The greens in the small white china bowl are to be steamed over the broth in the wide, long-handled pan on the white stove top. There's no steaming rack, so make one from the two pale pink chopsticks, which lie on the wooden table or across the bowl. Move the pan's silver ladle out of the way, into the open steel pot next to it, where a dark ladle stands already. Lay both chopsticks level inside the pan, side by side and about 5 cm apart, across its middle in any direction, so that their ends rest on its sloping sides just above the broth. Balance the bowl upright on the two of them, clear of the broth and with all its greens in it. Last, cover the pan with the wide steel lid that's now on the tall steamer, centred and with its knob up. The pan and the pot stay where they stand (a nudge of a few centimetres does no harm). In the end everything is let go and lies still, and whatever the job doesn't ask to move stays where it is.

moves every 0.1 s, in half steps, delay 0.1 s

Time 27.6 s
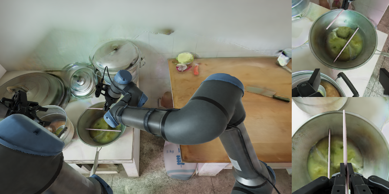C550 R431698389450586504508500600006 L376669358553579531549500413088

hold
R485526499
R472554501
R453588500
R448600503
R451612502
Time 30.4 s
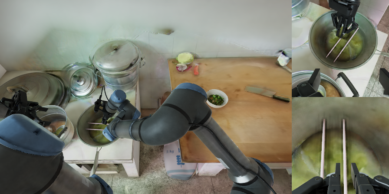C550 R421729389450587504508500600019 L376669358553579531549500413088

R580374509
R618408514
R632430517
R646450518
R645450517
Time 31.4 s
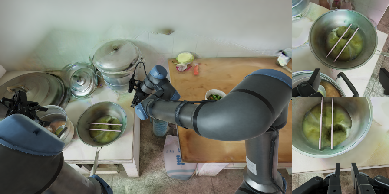C550 R476696396450587504508500600019 L376669358553579531549500413088

R648456514
R648458512502496494500
R651460511504496495500
R652464509505494491500
R652466507506494489500
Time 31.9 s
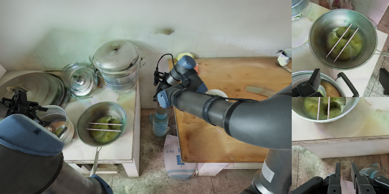C550 R510687399453588504505499600019 L376669358553579531549500413088

R653470505506492483500
R652472503507490481500
R654476502508488477500
R654476502511486476500
R655480500512486472500
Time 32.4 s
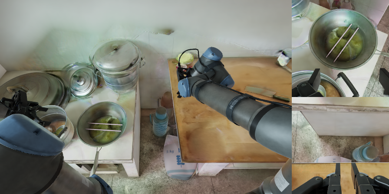C550 R545682400466594505497493600019 L376669358553579531549500413088

R656480498512484472500
R656486496510484472500
R656492496510484472500
R652512496511488476500
R650530496509490480500
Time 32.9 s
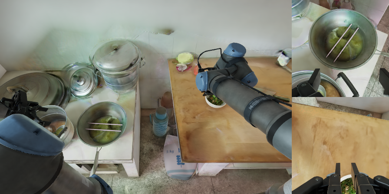C550 R580679399486598511483487598019 L376669358553579531549500413088

R641558497505492485500
R633576496504494489500
R606576495502496494500
R587564495501498496500
R546534497
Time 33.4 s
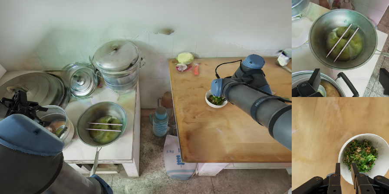C550 R610692399495599515476485596019 L376669358553579531549500413088

R522514497
R501500498
hold
R499520502
R499542504
R498560506
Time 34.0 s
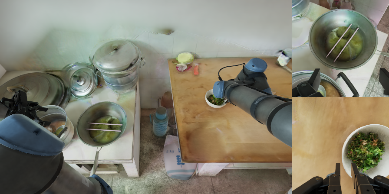C550 R614697399496599515476485596019 L376669358553579531549500413088

R498562506
R498554506
R498548506
R499540504
R499538504
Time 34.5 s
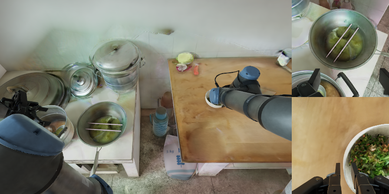C550 R613710401496599515476485596019 L376669358553579531549500413088

R499522502
R498510499
hold
hold
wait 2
R500498500500500500481
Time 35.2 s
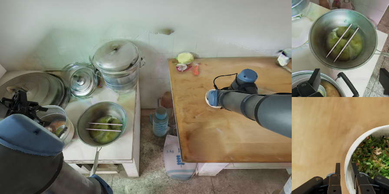C550 R613714401496599514476485596019 L376669358553579531549500413088

R500498500500500500481
R500498500500500500482
R499498502500500500493
R499498502500500500493
R499498502500500500493
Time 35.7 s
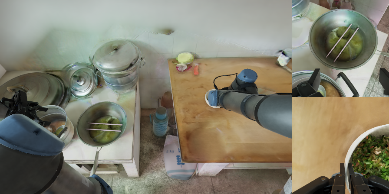C550 R613713401496599514476485596006 L376669358553579531549500413088

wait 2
R494472500
R488446498
R477416498
R472408496500498500493
R441416494501488498493
R414434491501482498493
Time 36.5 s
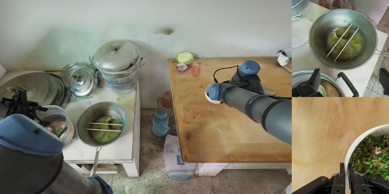C550 R608699400496599514475485596006 L376669358553579531549500413088

R382464486500472500493
R372484484500468500493
R362500481500464500493
R362502483500466500493
R364502484500466500493
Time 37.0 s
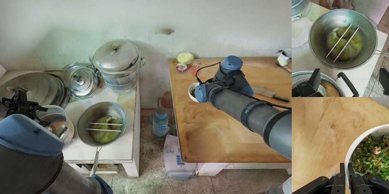C550 R581692397493599513454485587006 L376669358553579531549500413088

R364502484500466500493
R362502483500466500493
R362504483500466500493
R362506483500466500493
R364508484500466500493
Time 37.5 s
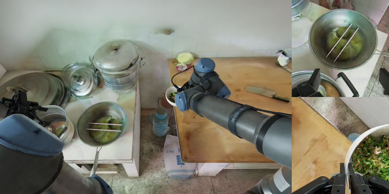C550 R549692393490599511432485572006 L376669358553579531549500413088

R363508485500468500493
R365510486500470500493
R366514484498472499493
R368516483498472499493
R368516483498472499493
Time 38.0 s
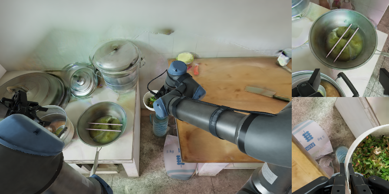C550 R518694390488599508417485553006 L376669358553579531549500413088

R370518484500472500493
R369518486500472500493
R369520486500474500493
R367520485500474500493
R371522482500474500493
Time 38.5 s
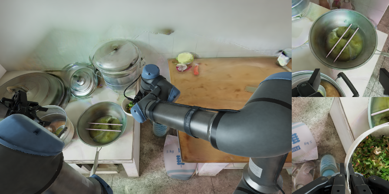C550 R488697386486599505407485534006 L376669358553579531549500413088

R368522483498474499493
R370522484498474499493
R372528484499476497493
R378534486501476498493
R397548491500484500493
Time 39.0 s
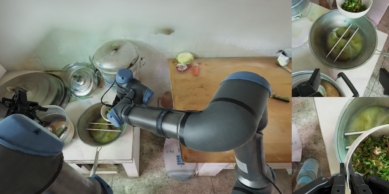C550 R458701383485599502402485515006 L376669358553579531549500413088

R417556494500488500493
R437570499
R444576502
R458578504
R463570502
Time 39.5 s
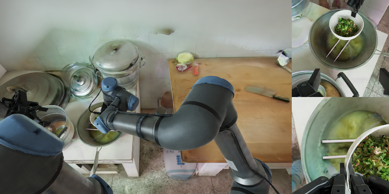C550 R441715382485599501401485508006 L376669358553579531549500413088

R478542501
R491520501
R500504500
R500504500
R500504500
R500504500
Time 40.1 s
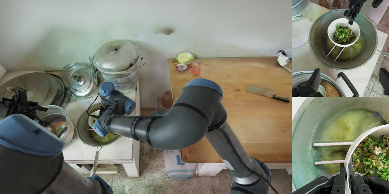C550 R437721382485599501401485508006 L376669358553579531549500413088

hold
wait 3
R500514500
R499530502
R502536501
R502532501
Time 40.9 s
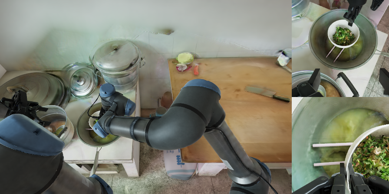C550 R437725383485599501401485508006 L376669358553579531549500413088

R503524499
R502522501
R502514501
R502508501
hold
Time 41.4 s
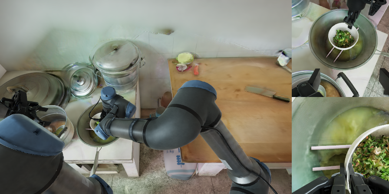C550 R437730383485599501401485508006 L376669358553579531549500413088

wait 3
R502504501
R502506501
R502506501
R500506500
R500506500
R500506500
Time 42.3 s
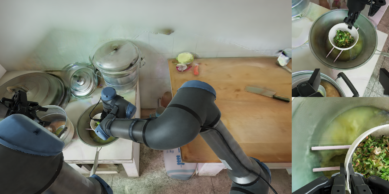C550 R437731383485599501401485508006 L376669358553579531549500413088

R500506500
R503506499
R500500500
hold
hold
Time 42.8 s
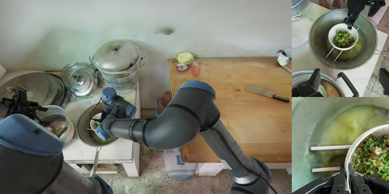C550 R437731383485599501401485508006 L376669358553579531549500413088

hold
hold
R500500500500500500514 L518490534501492498500
R500500500500500500513 L534480567501484498500
R500498500500500500513 L554468604503476497494
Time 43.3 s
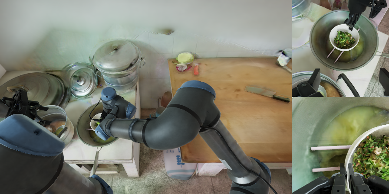C550 R437731383486599501401485508011 L377668362553579532552500414088

L559466614503472499494
R504476499 L565464623503470497490
R506454500 L565464623503470497500
R511426500 L562462624503470497493
R513416498 L563462622503470499500
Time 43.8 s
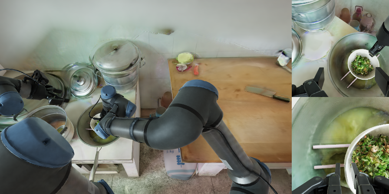C550 R438726383486599501401486508019 L391660388545577545570501428078

R531392496 L565464623503470499493
R547380493 L565464623503470497500
R581388488 L564464625503470497493
R601408485 L563464622503470497500
R623424482 L563468622503470499494
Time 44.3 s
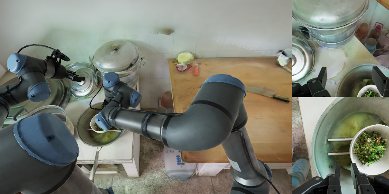C550 R448703381486599501401486508019 L406652416534575557585501447069

R624426480 L562470624503470499500
R628434480 L562472626503470499494
R628438480 L562476626503472497500
R634446482500500500509 L561486628503472497495
R634450480500500500510 L560492630503474497500
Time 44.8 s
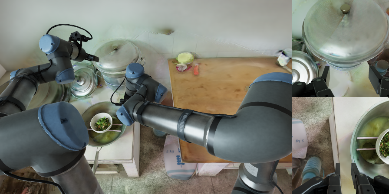C550 R477688377486599501401486508019 L420645445521573565595501468062

R636456480500500500517 L558504629503474499500
R636460480499500502508 L556510630503476499500
R638464481499500502517 L554522629503478499500
R638466481500500500509 L552528629503480499500
R640468482500500500517 L545530607501484498500
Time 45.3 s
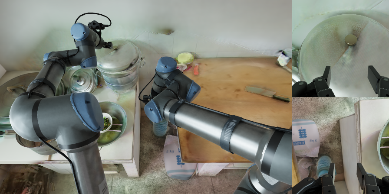C550 R508678373485599501401485508041 L433646475509571570599500487059

R638470481500500500509 L537524587501488498500
R638468481500500500518 L519516547500494500500
R638468481500500500510 L508508520
R622472484500500500515
R605478486500500500506
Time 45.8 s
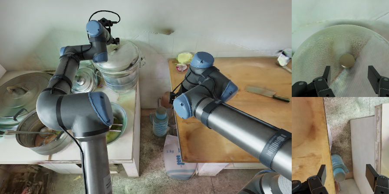C550 R540671369485599501401485508064 L439650489504571571600500494059

R556488490500500500506
R525494496
hold
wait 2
L501516515
L502532530
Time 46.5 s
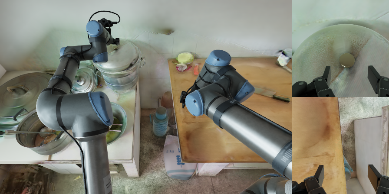C550 R550669367485599501401485508070 L439650489504571571600500494059

L504550544
L504554544
L504550537
L503542533
L501532526
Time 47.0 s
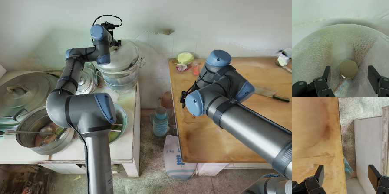C550 R550669367485599501401485508070 L440659497504570571600500494059

L502528524
L500518513
L501512504
L500504500
hold
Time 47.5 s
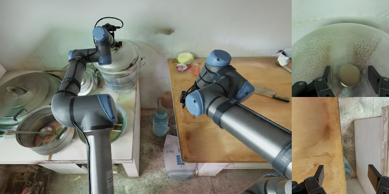C550 R550669367485599501401485508070 L440664501504571571600500494059

hold
hold
hold
L500502500500500500460
L500500500500500500460
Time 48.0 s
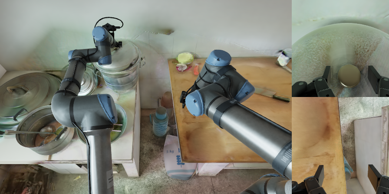C550 R550669367485599501401485508070 L440663501504571571600500494059

L500500500500500500460
L500500500500500500460
L500500500500500500464
L500500500500500500464
L499476496500500500464
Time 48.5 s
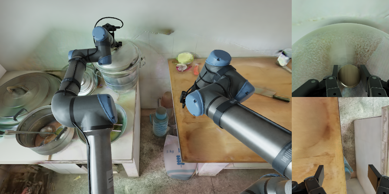C550 R550669367485599501401485508070 L440663501504571571600500494036

L498450493
L498424482
L496410475
L491436435
L485466405503498499490
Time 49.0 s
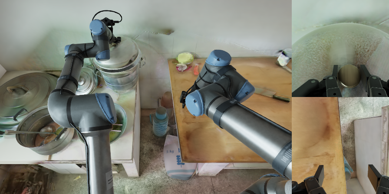C550 R550669367485599501401485508070 L440653497504571570600500494036

L481490373
L479496367
L478506359502498501490
L478506359
L478506359504496499490
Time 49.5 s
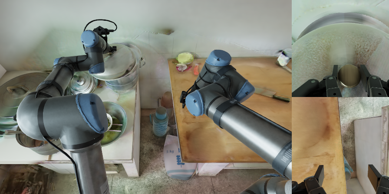C550 R550669367485599501401485508070 L436653468504571571600500495036

L478508359
L477508360
L480510359502498501490
L480510359
L480510359502498501490
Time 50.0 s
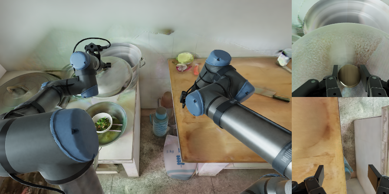C550 R550669367485599501401485508070 L431657436502570572600499497036

L477510360504498499490
L479510361
L479514361504498499490
L480516359
L481544379502496501490
